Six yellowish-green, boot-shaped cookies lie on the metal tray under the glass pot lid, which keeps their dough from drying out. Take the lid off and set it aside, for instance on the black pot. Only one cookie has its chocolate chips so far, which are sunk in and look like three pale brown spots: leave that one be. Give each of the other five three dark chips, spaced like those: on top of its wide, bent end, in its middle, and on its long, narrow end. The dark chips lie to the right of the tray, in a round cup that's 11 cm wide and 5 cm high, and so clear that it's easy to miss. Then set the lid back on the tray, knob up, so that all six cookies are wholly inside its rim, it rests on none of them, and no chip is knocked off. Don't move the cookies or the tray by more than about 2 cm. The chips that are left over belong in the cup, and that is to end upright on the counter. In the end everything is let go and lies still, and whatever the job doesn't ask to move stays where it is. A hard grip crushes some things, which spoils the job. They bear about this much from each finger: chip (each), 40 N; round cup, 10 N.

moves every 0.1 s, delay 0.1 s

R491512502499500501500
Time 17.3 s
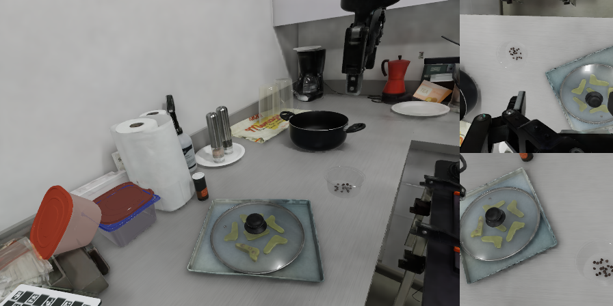C527 R553528348512597523440525424088e659442301

R482524504498500501500
R479529505497500501500
R476536507497501501500
R473539508497501501500
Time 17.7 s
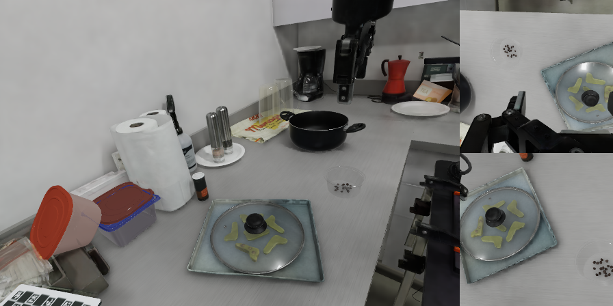C527 R548534349510597521441523423088e654440304

R470541509497501502500
R478531508
R477531508498501501500
R475531509498501501500
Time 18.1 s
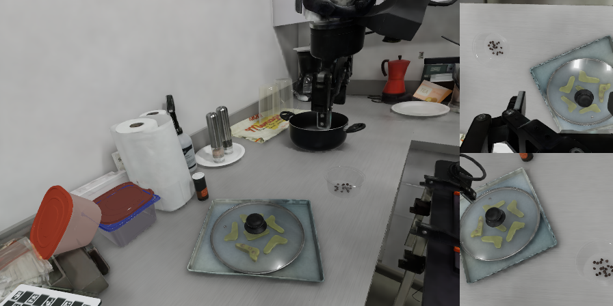C527 R542545351509598516440518422088e645438311

R470534509498501502500
R475527508
R474529508498501501500
R472531508498501501500
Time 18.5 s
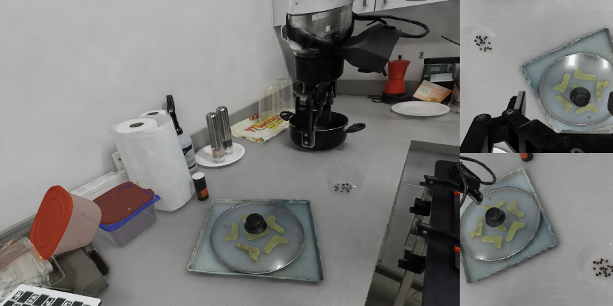C527 R536554352507599514440515421088e636438317

R468535509498501501500
R474528507
R473530507497501501500
R471532507497501502500
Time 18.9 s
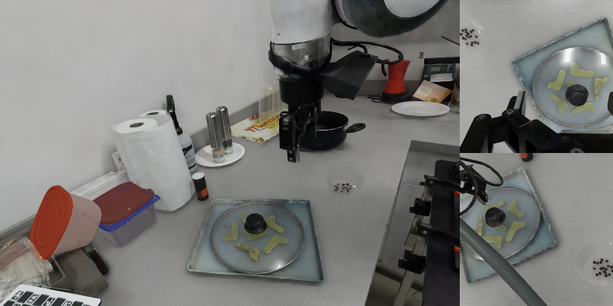C527 R530562354506599512440513421088e627439324

R468536509497501502500
R475528507
R473531507497501502500
R471533508497501502500
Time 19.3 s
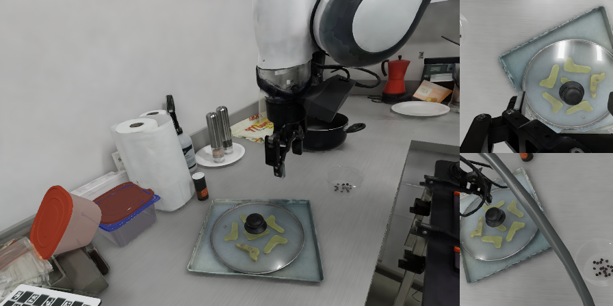C527 R523571355505600508440510421088e618442332

R468536510497501502500
R475529509
R473532509498501502500
R472533509498501502500
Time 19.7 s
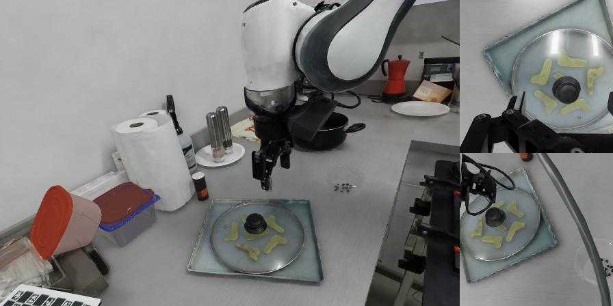C527 R516581357503600504440505420088e609447341

R472533508
R475530507498501501500
R477527505
R479522505499500501500
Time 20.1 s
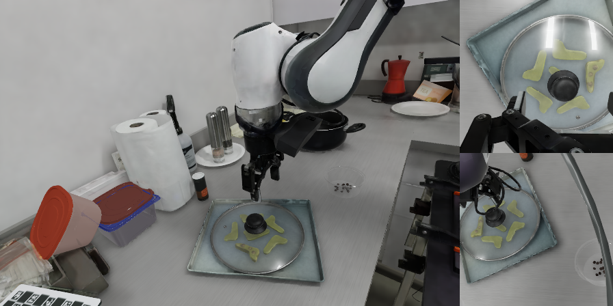C527 R510590359502600501439502420088e602453347

R481518504
R484515504500500502500
R487512504
R489511504
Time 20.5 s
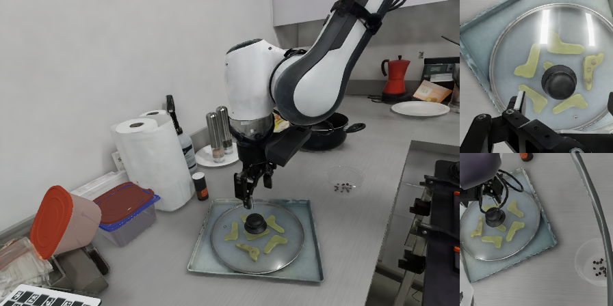C527 R506594360501600500440500420088e598456350

R490510504
R490509504
R490509503501501501500
R492507503
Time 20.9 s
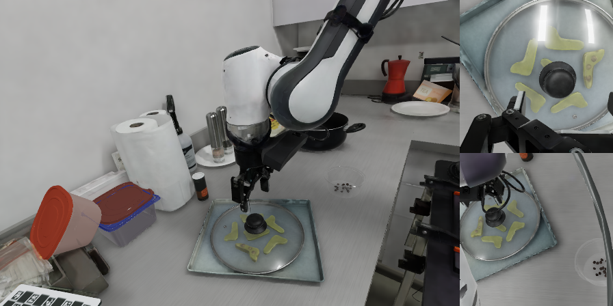C527 R504597360500600499440499420088e596459352

R494505503
R496503503
R497502502
R498501501
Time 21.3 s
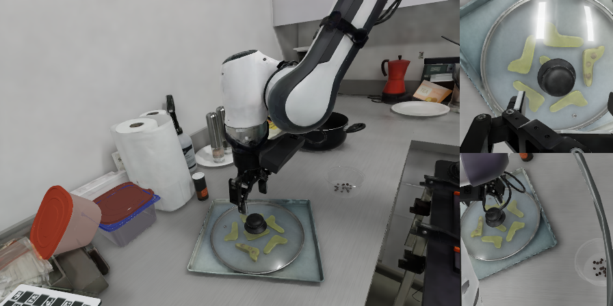C527 R503598361500600499439499421088e595460353

hold
hold
hold
hold
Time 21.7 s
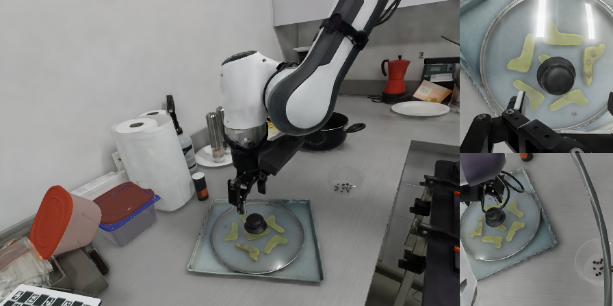C527 R502598361500600500439500421088e594460352

hold
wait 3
R500511500500499500478
R501520501500499500478
R501524500500500499480
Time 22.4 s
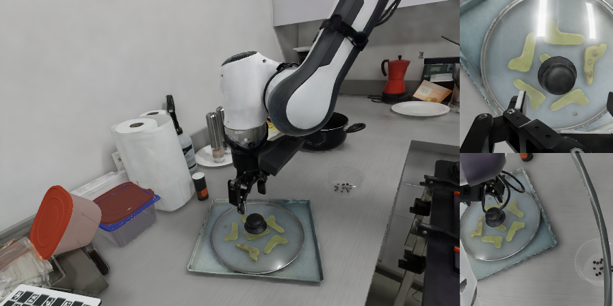C527 R502599361500600500439500421082e594460352

R500525500499500499489
R499522499
R497518500
R497515500
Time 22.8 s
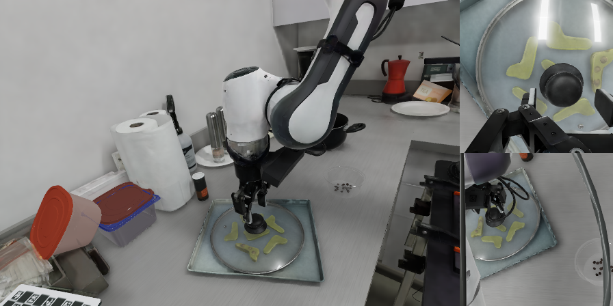C527 R503606361500600500439500420066e591464354

R498512500
R498511500
R498510500
R498508500
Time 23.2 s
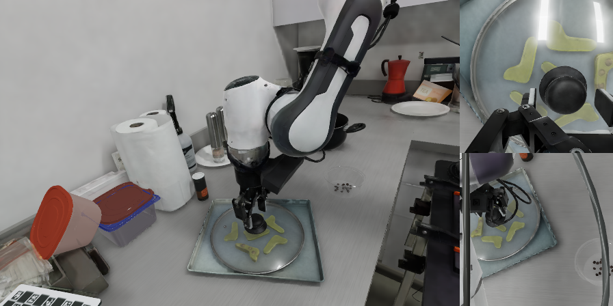C527 R503610361500600499440500420066e589466355

R498507500
R499506500
R499504500
R499502500
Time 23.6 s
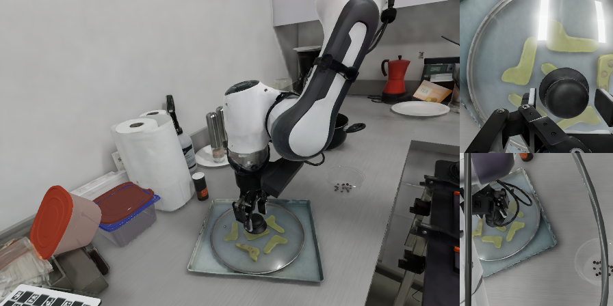C527 R503612361500600499440500420066e588467355

hold
hold
R499500500501500500460
R500501500500500500460
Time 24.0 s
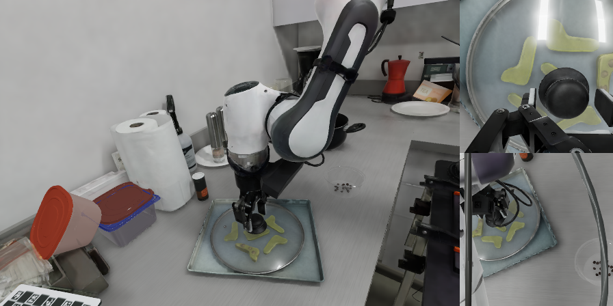C527 R503612361500600500439500420065e588468355

R500501500500500500460
R500500500500500500460
R500500500500500500460
R500500500500500500460
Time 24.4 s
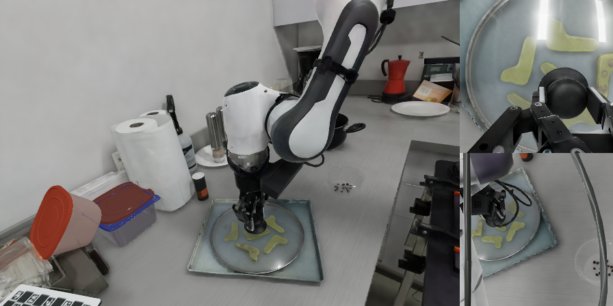C527 R502612361500600500440500420047e588468355

R500500500500500500460
hold
R500498500
R500496500
R500491500
R500485500
R502467502
R503448504
R513436518
R525429531
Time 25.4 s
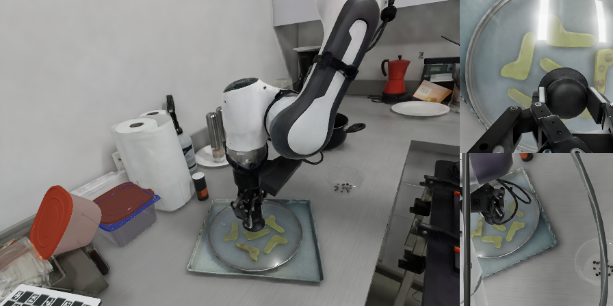C527 R501607362499600500439500421047e591465355

R536439540
R543453542
R545465538
R535475522498498498490
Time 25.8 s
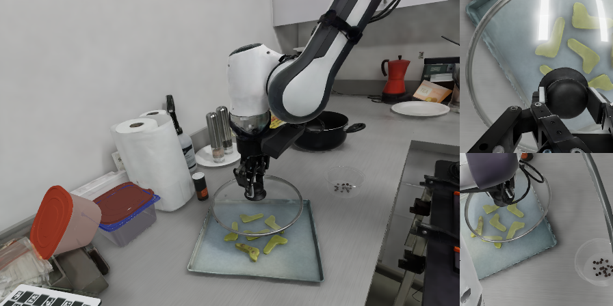C527 R506595375498600502438500422047e598458355

R532477519498498498490
R531476520498498499490
R533473526498498499490
R528474521498498499490
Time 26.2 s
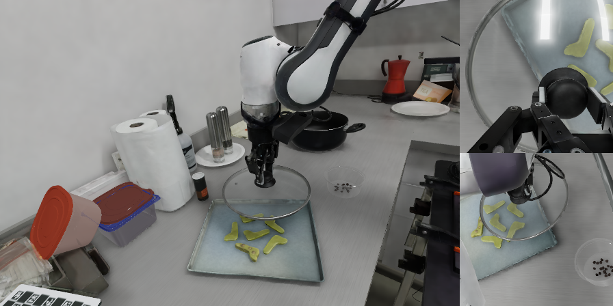C527 R514593385499600501437500422047e603456356

R530473524499498499490
R531473524499497499490
R533472528498497499490
R528474520498497499490
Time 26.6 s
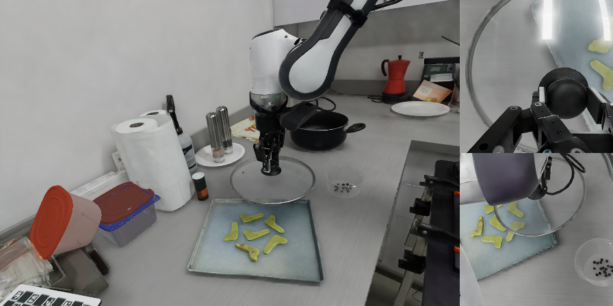C527 R521590395499600501438500422047e608454357

R529474523498498499490
R530474524499498499490
R533473528498498498490
R528475521499498498490
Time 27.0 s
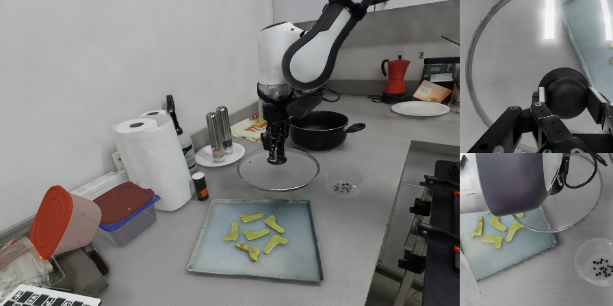C527 R526587403499600501438500422047e611453358

R528475523498498499490
R528475525498497499490
R530475529498497499490
R525477523498497499490
